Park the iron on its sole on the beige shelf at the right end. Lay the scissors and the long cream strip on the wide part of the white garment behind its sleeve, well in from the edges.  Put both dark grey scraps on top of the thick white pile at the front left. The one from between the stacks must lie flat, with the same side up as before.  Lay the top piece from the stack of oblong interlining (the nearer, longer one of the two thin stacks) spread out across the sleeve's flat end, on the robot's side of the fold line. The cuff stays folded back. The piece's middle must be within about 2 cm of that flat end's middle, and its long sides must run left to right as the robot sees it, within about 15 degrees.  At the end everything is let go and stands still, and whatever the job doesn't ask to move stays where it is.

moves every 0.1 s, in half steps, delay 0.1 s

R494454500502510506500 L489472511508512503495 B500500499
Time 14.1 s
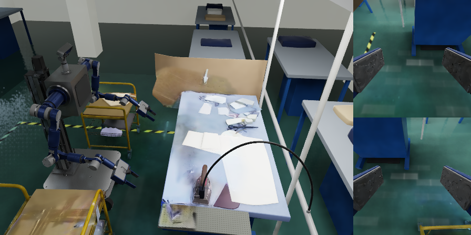C535 R432854564572569496492502400087e305800571 L451848753575566494492501400086e322799770 E500532

R490404501505522512500 L479446518517526509500
R488386503505526512493 L476436522521530510495
R488390503505526512493 L476438524521528510500
R490386503505526512493 L476436524519528510495
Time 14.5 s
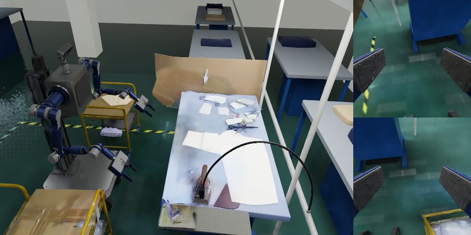C535 R429836565564576488478504403083e311799581 L447837757569571491475512404081e326796784 E500532

R490384503505526512495 L476436524519528510500
R488386503505526512494 L478436522519528508495
R490386503505526512495 L478434524521530508500
R490388503505526512493 L476436524521530510494
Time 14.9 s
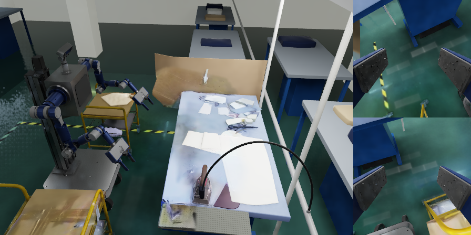C535 R425813565553582479459504409075e330794591 L442823762561578488453523415074e334787801 E500532

R488386503505526512494 L478436522519528510495
R490384503505526512494 L478434524519528510495
R490386503505526510495 L478436524519528508500
R488384503505526510494 L478434524521528508495
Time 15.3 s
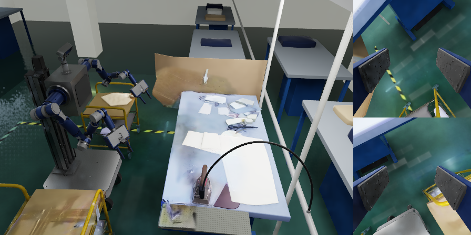C535 R423793565541587474444502417069e351783596 L437812766553584487436529429068e343776813 E500532

R488384503505526512495 L478434524521528510500
R496430500502516506500 L483450517515522507494
R504476498 L489470511508512503495
L493474509506510503500
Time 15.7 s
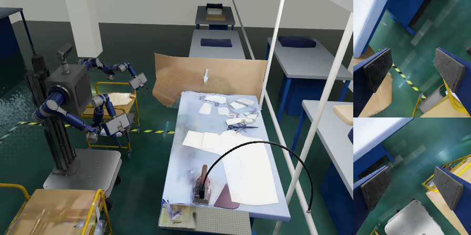C535 R421772566531590471432500427064e368765596 L432798771545589490422534448061e351762822 E500532

L493474507506512503500
L493476507506510503500
L494482504504506504500
L494482504504508502500
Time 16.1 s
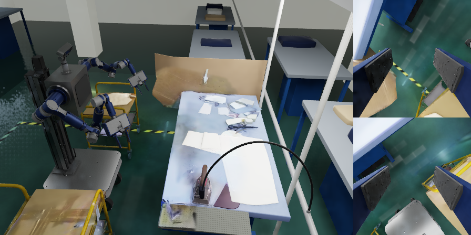C535 R421772566531591471431500427064e368765596 L431793773542590491417534456060e353757824 E500532

Re499498512 L493478507506510503500
Re499498514 L491476509506510503500
L493474507506512503500
L493476507508512503500
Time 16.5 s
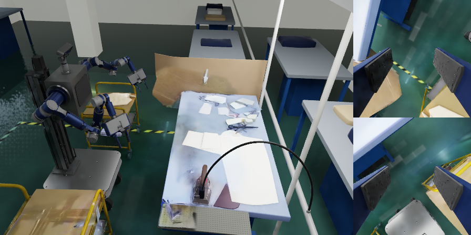C535 R421772566531591471431500427064e368765597 L428788775539592493413534464060e355752825 E500532

L496480504504506502500
L494482504504506504493
L493480507506510503493
L493478507506510503500
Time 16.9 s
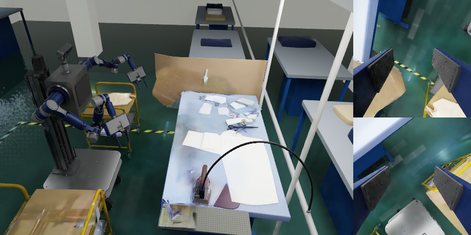C535 R421772566531591471431500427064e368765597 L427784776537593495410534472055e358747826 E500532

L492480505506510503500
L494480504504508502500
L494482504504506502500
L496488502504506502500
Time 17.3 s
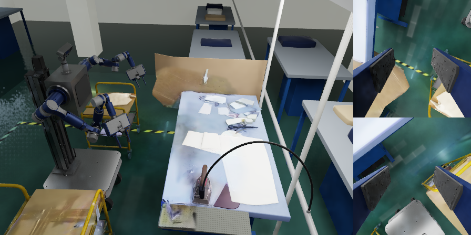C535 R421772566531591471431500427064e368765598 L425780778534594497408533479054e359743827 E500532

L496488502502506502500
L496488502502506502500
L496488502502506502500
L498490500502504502500
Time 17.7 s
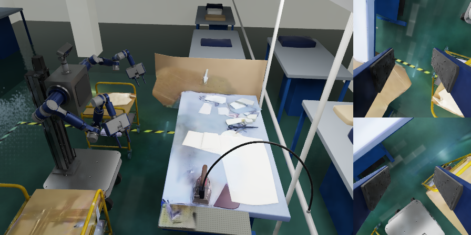C535 R421772566531591471431500427064e368765598 L424777779533594498407532484054e360740827 E500532

L498492500502504502500
L498492500
L496492500502504502500
L498494500
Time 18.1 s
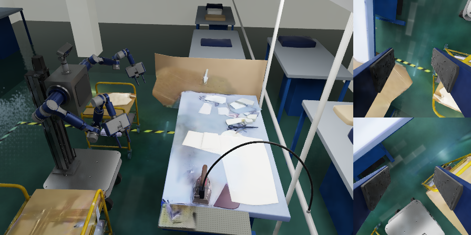C535 R421772566531591471431500427064e368765598 L424775780532595499406531488054e361739827 E500532

L498494500502502500500
L498494500502504502500
L498494500
Re499498510 L498492500500502500500
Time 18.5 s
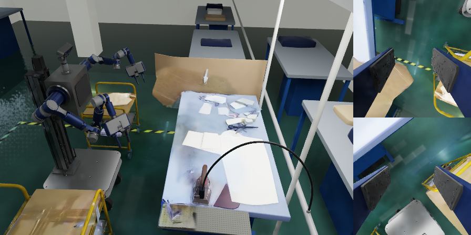C535 R421772566531591471431500427064e368765598 L423774780531595500405531490054e362737827 E500532

Re499498510 L498494500502504500500
L498494500
L498492500502504502500
L498494500
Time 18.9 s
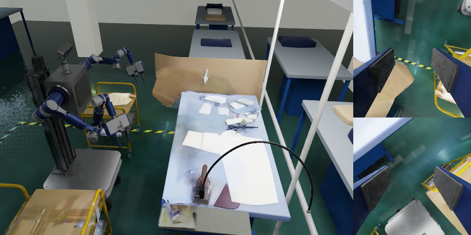C535 R421772566531591471431500427064e368765599 L423772781530595501405530493054e362736827 E500532

hold
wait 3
B505500499
B510501498
B515501498
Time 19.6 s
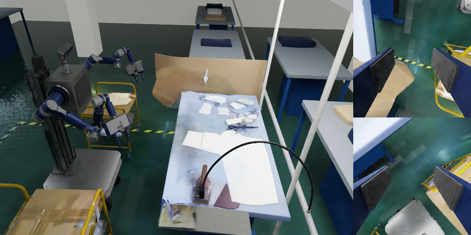C535 R421772566531591471431500427064e368765599 L423772781530595502405530494054e363735827 E500532

B518501498
B519501497
B519501497
B519501497
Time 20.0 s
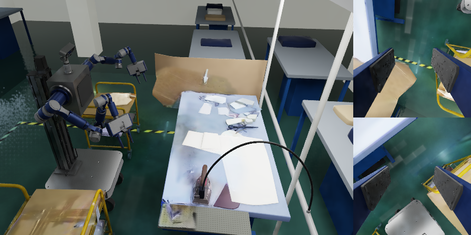C535 R425772566531591471431500428064e372765598 L427772781530595502405530494054e367735827 E500532

B519501497
B519502498
B518502498
B518502497
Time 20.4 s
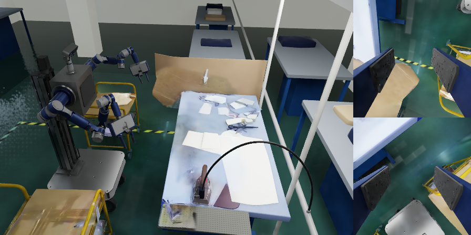C535 R429772565530591471431500428064e377765598 L432772780530595501405530495054e373735826 E500532

B518502497
B519501497
B519501497
B519501497
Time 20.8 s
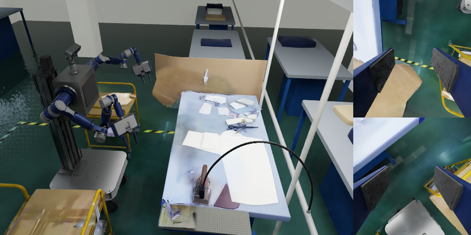C535 R434772564530591470430500428064e381765597 L438772779530595501405530495054e379735826 E500532

B519501497
B519502497
B518502498
B518502498
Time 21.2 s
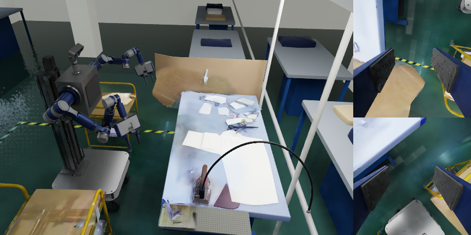C535 R438772563530591470430500429064e385765596 L443772778530595501405530496054e385735825 E500532

B518502498
B519501497
B519501497
B519501497
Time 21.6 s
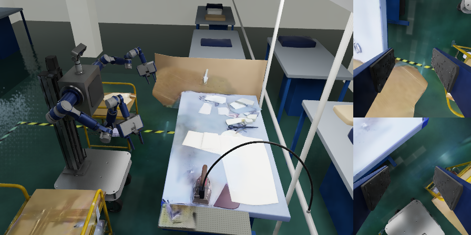C535 R442772562530591470430500429064e390765596 L449772777530595501405530496054e390735824 E500532

B519501497
B519501497
B518501497
B518501497
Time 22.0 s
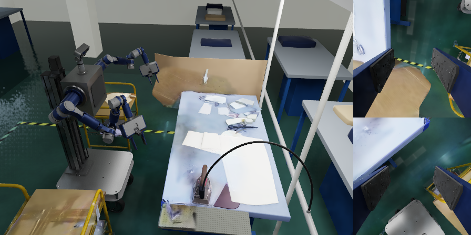C535 R446772561530591470429500429064e394765595 L453772776530595501405530497054e395735824 E500532

B518502498
B519502498
B519502497
B519501497
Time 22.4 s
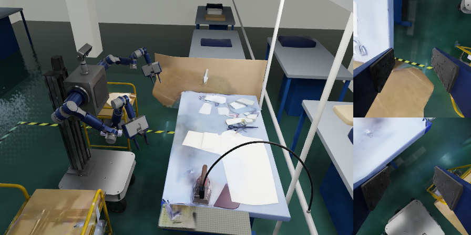C535 R451772560530591470429500430064e399765594 L459772775530595501405530497054e401735823 E500532

B519501497
B519501497
B519501498
B519501498
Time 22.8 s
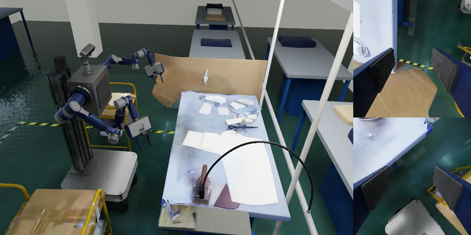C535 R455772559529591470428500430064e403765594 L465772774530595500405530498054e407735822 E500532

B518501497
B518501497
B518501497
B519501497
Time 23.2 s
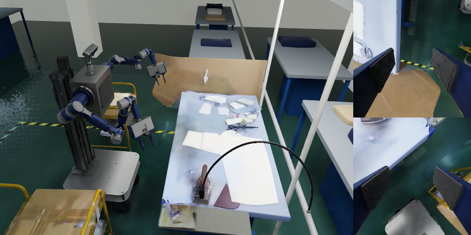C535 R459772558529591469428500431064e408765593 L470772773530595500405530498054e413735821 E500532

B519501497
B519501497
B519501497
B519501498
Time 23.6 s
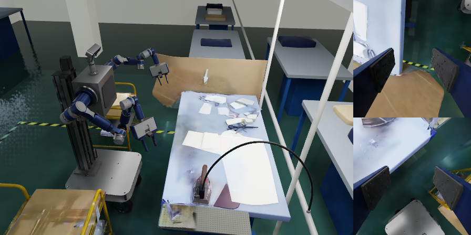C535 R463772557529591469428500431064e412765592 L476772772530595500405530499053e418735821 E500532

B518501498
B518501497
B518501497
B519501497
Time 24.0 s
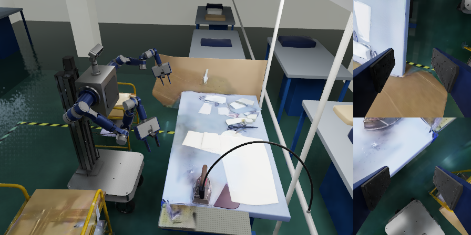C535 R468772556529591469427500431064e416765592 L481772771530595500405530499053e424735820 E500532

B519501497
B519501498
B519500498
B518500497
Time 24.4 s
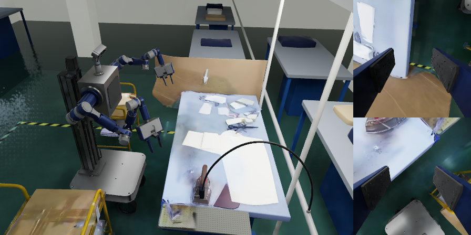C535 R472772555529591469427500432064e421765591 L486772770530595500405530500053e430735819 E500532

B518500497
B518500497
B519500497
B519500497
